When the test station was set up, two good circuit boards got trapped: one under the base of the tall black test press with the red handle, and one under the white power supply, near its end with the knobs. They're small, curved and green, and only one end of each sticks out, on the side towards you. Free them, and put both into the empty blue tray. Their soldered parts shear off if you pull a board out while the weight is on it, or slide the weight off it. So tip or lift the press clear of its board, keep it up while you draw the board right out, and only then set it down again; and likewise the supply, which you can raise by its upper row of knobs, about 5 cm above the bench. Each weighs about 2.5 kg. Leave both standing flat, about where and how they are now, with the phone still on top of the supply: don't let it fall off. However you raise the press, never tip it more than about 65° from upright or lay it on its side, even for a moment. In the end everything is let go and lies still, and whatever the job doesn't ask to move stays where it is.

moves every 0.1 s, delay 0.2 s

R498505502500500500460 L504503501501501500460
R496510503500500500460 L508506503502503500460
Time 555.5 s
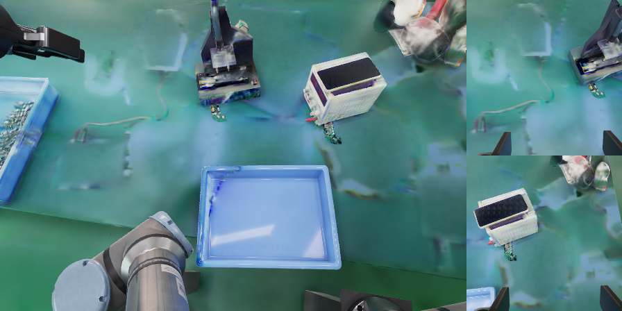C565 R595584312506587548599500489088 L417582339506587549599501486088

R489525508501499500460 L520516507504506499460
R483538512502498500490 L532524510506510499490
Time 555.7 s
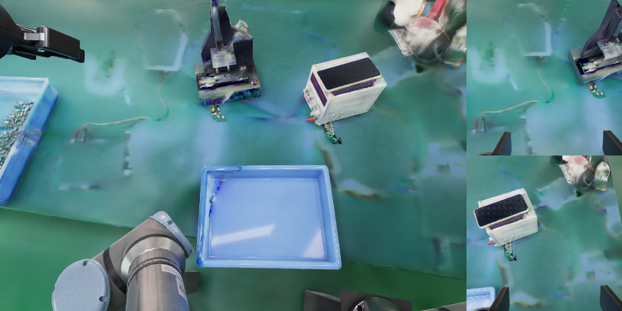C565 R595584312506587548599500489088 L417582339506587549599501486088

R475556517502497500464 L547535515508515498460
R469571522503496500478 L559544518510518497460
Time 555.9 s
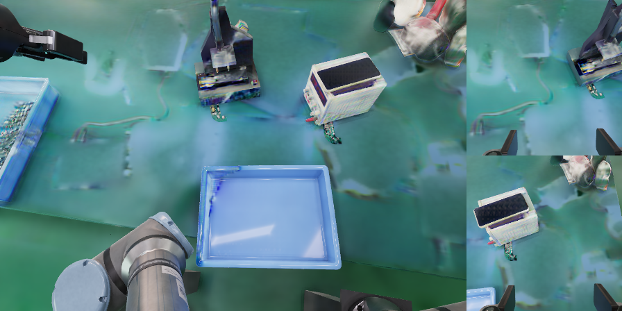C565 R594585312506587548599500489078 L418583339507586550599501485077

R464582525503496500492 L568550521512521496460
R461589527504496500494 L573554522513523495460
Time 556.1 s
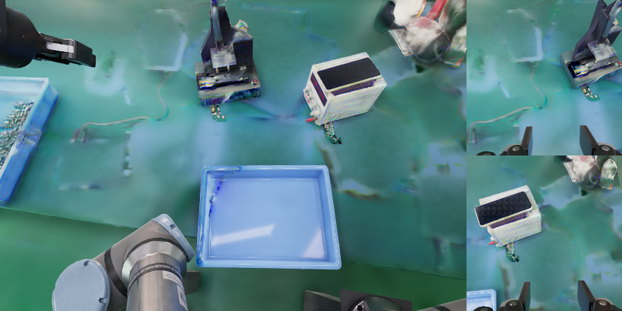C565 R591592315505587549599500490049 L424587341510584552598501479049

R459592527504496500500 L576556523513524494460
R459594528504496500500 L578558523513524494471
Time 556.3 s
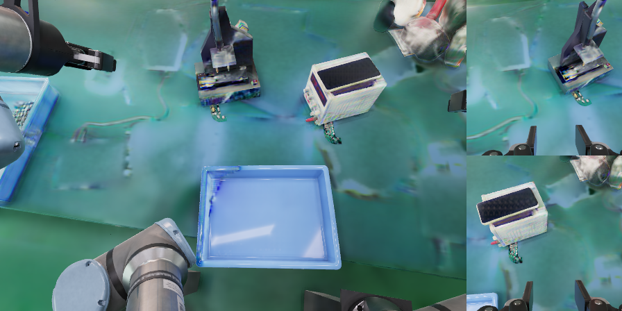C565 R587602318504586551600500492044 L431593344516582555596501470035

R458595527504496500500 L579559523513524493485
R458596527503495500500 L579559522513524493492
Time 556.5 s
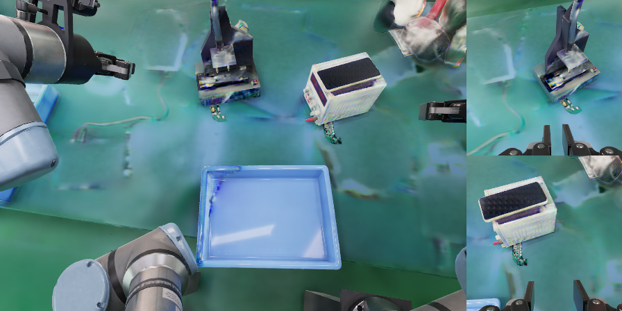C565 R582613321503585552600500493042 L440600347524578558592501461012

R459596527503495500500 L579559521512524492500
R459596527503495500500 L579559521511524491500
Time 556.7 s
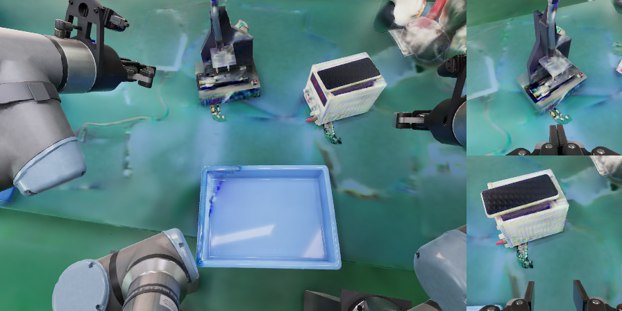C565 R577624325502584554600500495042 L449607350532574559588501452002

R464593528503496500500 L579559520511525490500
R469590529503497500500 L580559520510525490500
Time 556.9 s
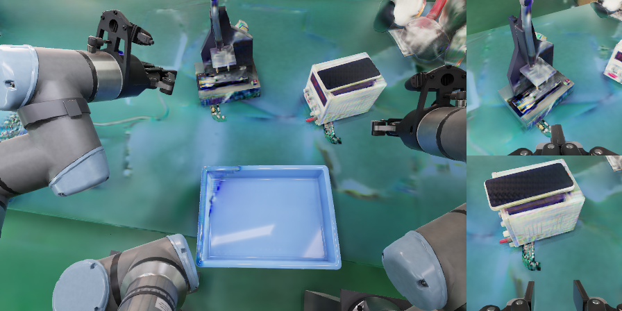C565 R572636328501584555600500497042 L459614353540570559583501444001

R478579528502498500500 L580559520510525489500
R485569527 L579559520510525489500
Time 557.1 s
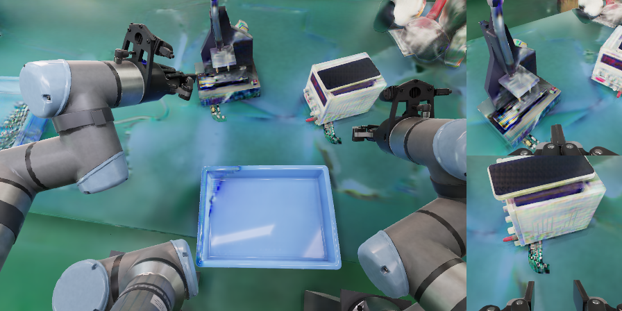C565 R568644331500583555600500499042 L466619355546567558578501438001

R491553521 L579559520509524489500
R495540517 L579559519509524488500
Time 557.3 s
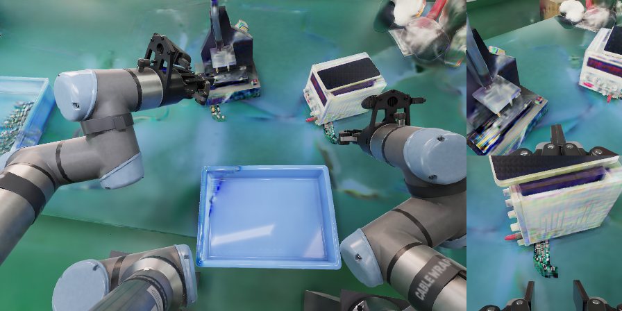C565 R564657336500582557600500500042 L478628359557561555569500428001

R498525511 L579559519508524488500
R500515506 L578559520508524487500
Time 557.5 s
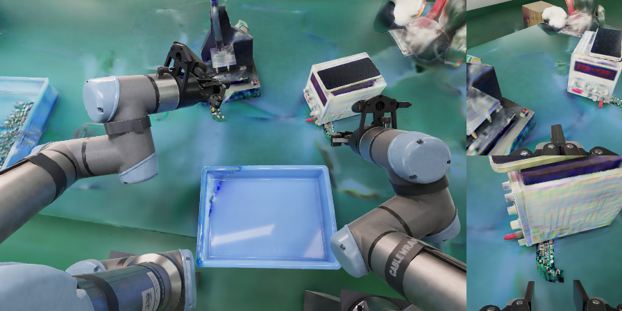C565 R563664339500582557600500500042 L487635362566556551561500421001

R500508504 L578560520507524487500
R500503502 L578561520506524487500
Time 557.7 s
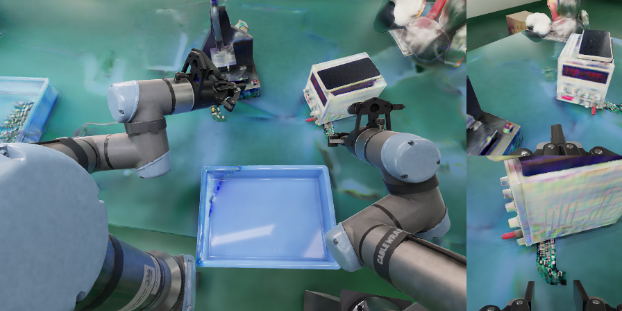C565 R563667340500582557600500500042 L494640364571552547555500417001

L573564518505522488500
L569566517504519490500
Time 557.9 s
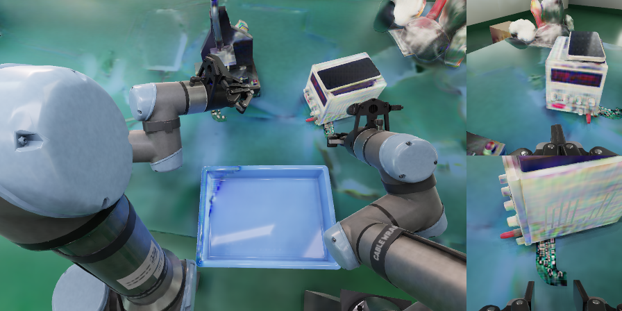C565 R563669341500582557600500500042 L504647367578546541547500412001

L558564514503514493500
L548561511502510495500
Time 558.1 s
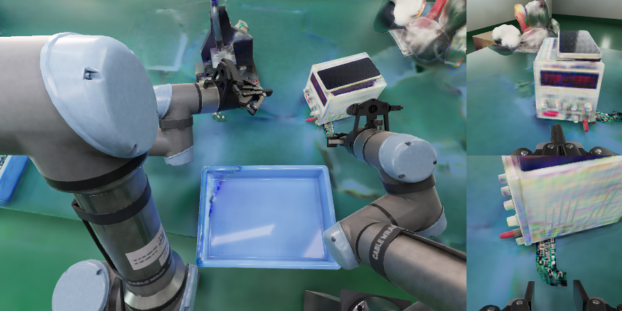C565 R563669341500582557600500500042 L513654369584541534538500407001

L535549507501506497500
L524538505500503498500
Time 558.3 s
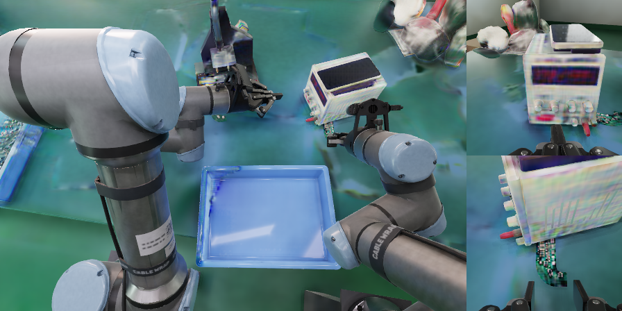C565 R563669341500582557600500500042 L522664372589537527530500404001

L515525502
L509515501
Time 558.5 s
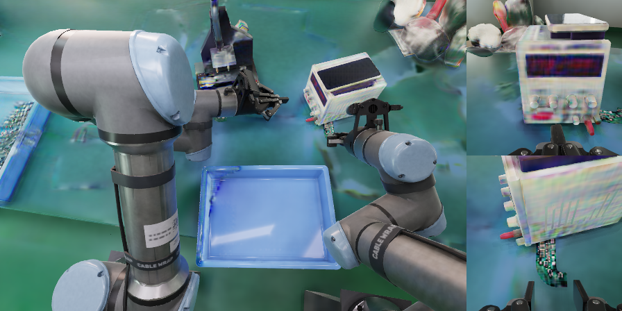C565 R563669341500582557600500500042 L527671373590535525527500404001

L505508501
L502504500
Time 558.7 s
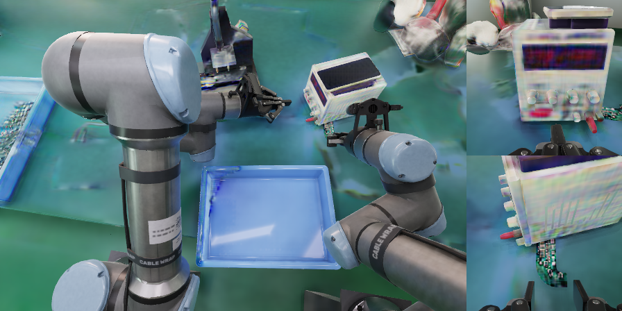C565 R563669341500582557600500500042 L529674373591535524526500403001

L501502500
hold
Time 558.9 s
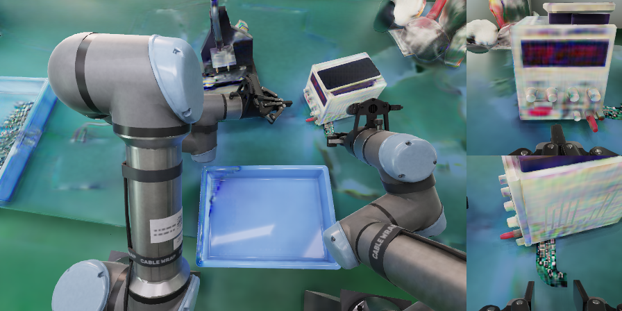C565 R563669341500582557600500500042 L530675373591534524526500403001

hold
hold
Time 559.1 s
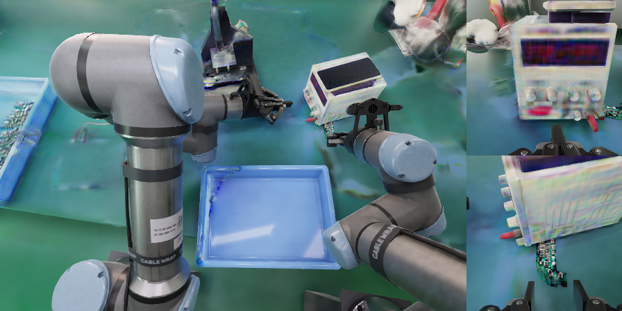C565 R563669341500582557600500500042 L530675373591534524526500403001

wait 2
R500502502 L503502501500501501500
R499504504 L506504502500502503500
R498510511 L514510504499504506500
R498516517 L522515506498505509500
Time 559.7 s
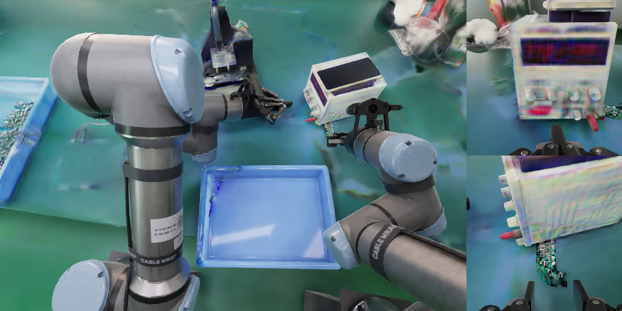C565 R563669341500582557600500500042 L530676373591534524526500403001

R497524525 L527515507498506509500
R496530531 L529515508498505509500
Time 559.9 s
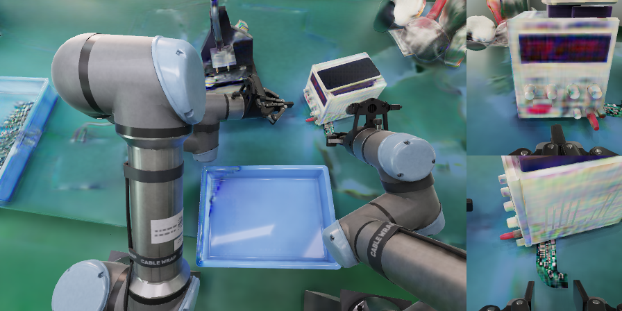C565 R562670342500582557600500500042 L531677374590537523525500403001

R496532533 L529511508499504507500
R496533533 L529507508499503505500
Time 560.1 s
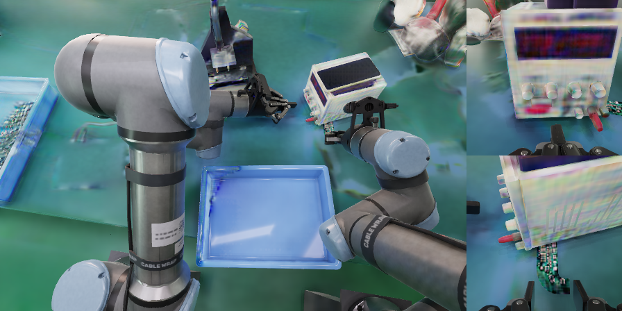C565 R562673345500582557600500500042 L535679374589540520522500403001

R497530528 L525504507500502503500
R498527523 L522503506
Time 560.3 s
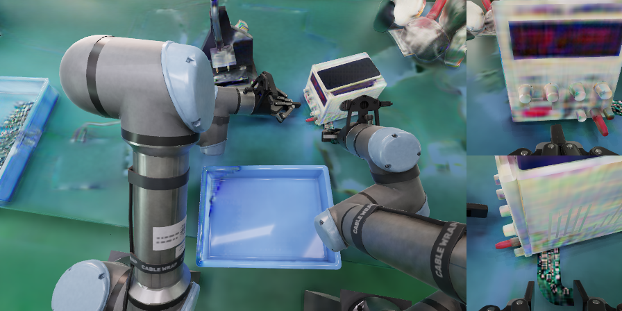C565 R561676348500582557600500500042 L538681375588543518520500402001

R498524517 L515500504
R499522513 L509497502
